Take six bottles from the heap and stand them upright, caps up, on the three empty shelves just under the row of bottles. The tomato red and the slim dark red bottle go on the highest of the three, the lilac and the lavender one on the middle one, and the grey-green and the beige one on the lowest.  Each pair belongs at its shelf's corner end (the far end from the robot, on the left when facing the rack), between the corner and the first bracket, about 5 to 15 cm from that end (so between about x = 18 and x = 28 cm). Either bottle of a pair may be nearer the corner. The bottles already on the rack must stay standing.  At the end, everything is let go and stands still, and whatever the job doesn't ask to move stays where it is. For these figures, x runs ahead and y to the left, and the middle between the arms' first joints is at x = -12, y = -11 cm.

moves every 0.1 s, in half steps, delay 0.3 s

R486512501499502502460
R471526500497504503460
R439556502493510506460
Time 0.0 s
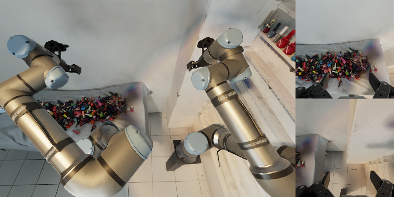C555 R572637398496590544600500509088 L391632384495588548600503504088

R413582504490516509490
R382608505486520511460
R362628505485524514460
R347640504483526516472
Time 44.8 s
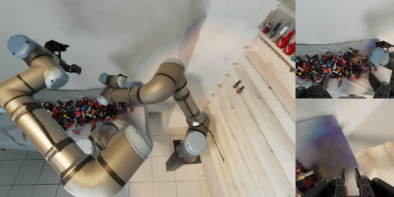C555 R454732425542587524589465469025 L391632384495588548600503504088

R326606555478476521500
R339614560478476519500
R364616562481480517500
R389616561483482514500
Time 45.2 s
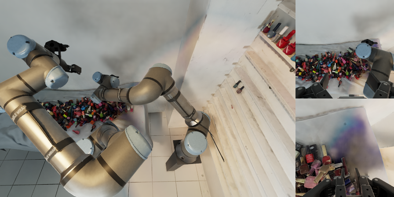C555 R431742431532593519594471482025 L391632384495588548600503504088

R418600552488486511500
R440584543490490509500
R464558529493494506500
R479538517
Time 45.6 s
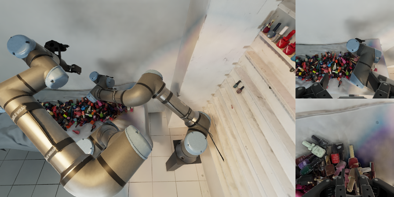C555 R415756438524596514597477492025 L391632384495588548600503504088

R490522510
R497512505
R500508502
R500506500
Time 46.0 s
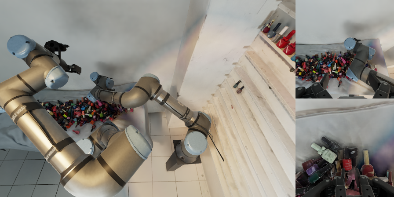C555 R411762441521597512598480496025 L391632384495588548600503504088

hold
hold
hold
hold
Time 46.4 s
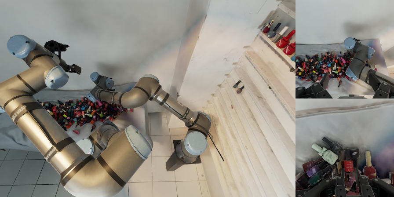C555 R410763442521597512598480496025 L391632384495588548600503504088

hold
R502506500500498500500
R504512501500494500500
R507520503500492500500
R507524504500492500500
R507526504500492500500
R507528504500494500500
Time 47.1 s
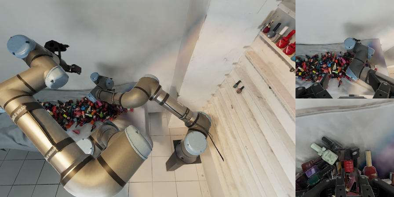C555 R411764442521597512598479497025 L391632384495588548600503504088

R507528504
R507526504
R507524504
R507524504
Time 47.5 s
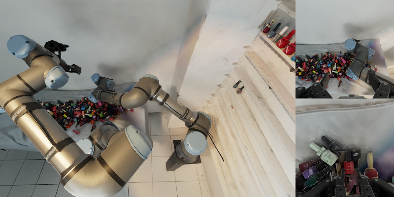C555 R411767442520597512598480500025 L391632384495588548600503504088

R505518503
R503514503
R502508501
R502506501
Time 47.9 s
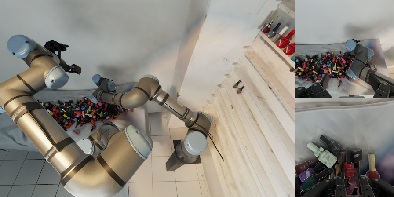C555 R412770442520597512598480500025 L391632384495588548600503504088

hold
hold
R502504501
R502506501
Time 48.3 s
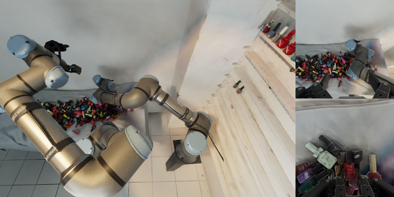C555 R412771443520597512598480500025 L391632384495588548600503504088

R502506501
R500506502
R500506500
R500508500
R500508502
R500506502
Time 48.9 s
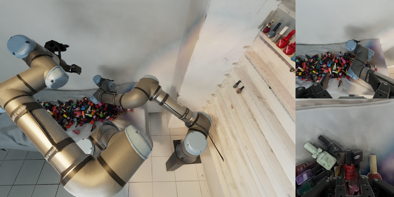C555 R412772443520597512598479500025 L391632384495588548600503504088

R502508501
R502508501
R500500500
hold
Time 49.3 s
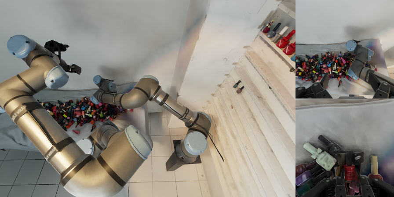C555 R412772443520597512598480500025 L391632384495588548600503504088

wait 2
R500500500
R500502500
R500502500500500500475
R500502500500500500475
R500502500500500500475
hold
R502502500500500500476
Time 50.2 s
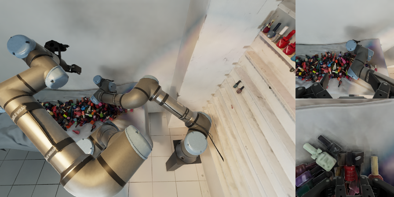C555 R412772443520597512598480500025 L391632384495588548600503504088

R502502500500500500476
R502502500500500500476
hold
hold
hold
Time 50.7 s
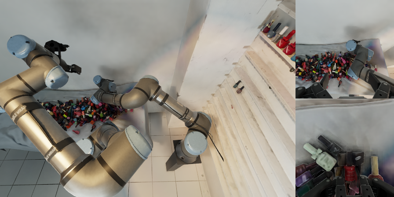C555 R412773443520597513598480500024 L391632384495588548600503504088

hold
R500492498
R500482498
R498472499
R496460499
R492454500
R490454500
R490462500
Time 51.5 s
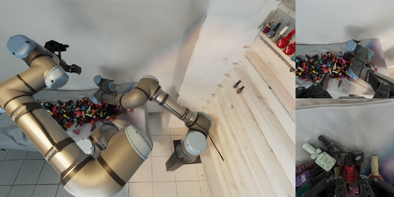C555 R413772443521597512598479501024 L391632384495588548600503504088

R492472500
R494480499
R494484499
R494488499
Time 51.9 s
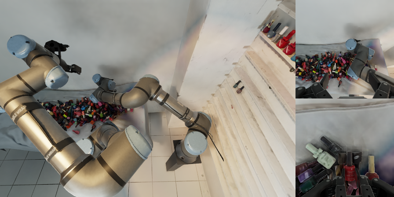C555 R412768443521597512598479500024 L391632384495588548600503504088

R496492499
R498496499
hold
hold
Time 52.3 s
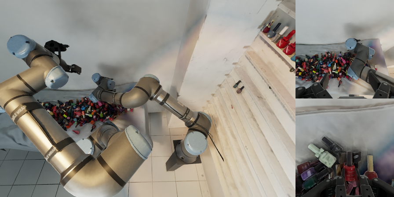C555 R412766443520597513598480500024 L391632384495588548600503504088

R502504500
R502506500
R502506500
R502504500
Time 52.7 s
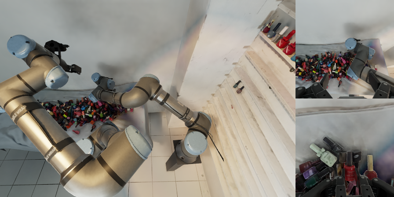C555 R412766443520597513598480500024 L391632384495588548600503504088

R502504500
R502504500
hold
R506486499
R509468496
R526430490501502498490
R540394485
R571368478508508492490
R598356469512512489490
R623352463517518486490
R642352459521520483490
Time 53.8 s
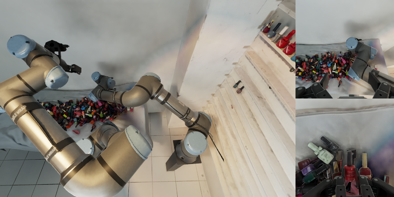C555 R415758441521597513598479500024 L391632384495588548600503504088

R654352456522522481490
R660354455522524479490
R664356454522524479490
R666356454524524478490
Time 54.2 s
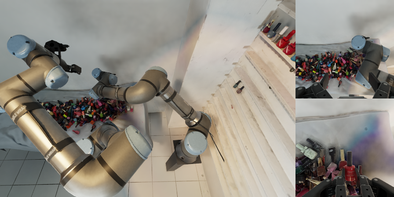C555 R430741437528594518596473491024 L391632384495588548600503504088

R666356454524524478490
R666356454524524478490
R666356454524524478490
R666356454524524478490
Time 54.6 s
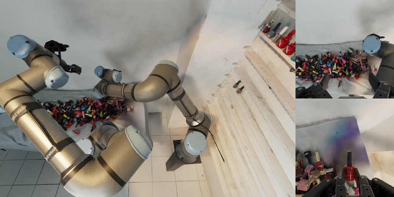C555 R450724432539589523591465479024 L391632384495588548600503504088

R666356454524524478490
R666358454524524478490
R666358454524524478490
R666358454524524478490
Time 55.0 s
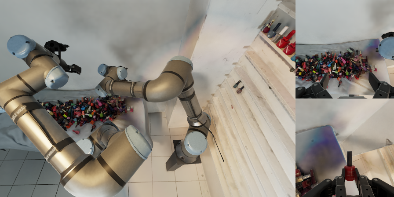C555 R469707426550583526585460466024 L391632384495588548600503504088

R666358454524524478490
R666356454524524478490
R666356454524524478490
R668356453524524478490
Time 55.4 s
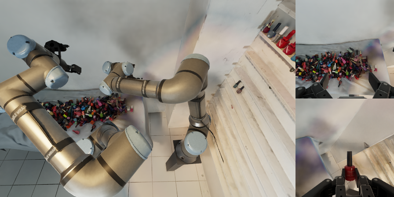C555 R489690420560575528577456454024 L391632384495588548600503504088

R668358453524524478490
R668358453524524478490
R668358453524524478490
R668358453524524478490
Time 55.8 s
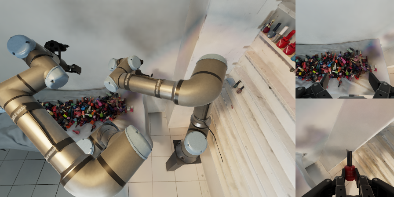C555 R509673415569566529567454442024 L391632384495588548600503504088

R668360453524524478490
R670362453524524478490
R672366454525526476490
R674372456525526476490
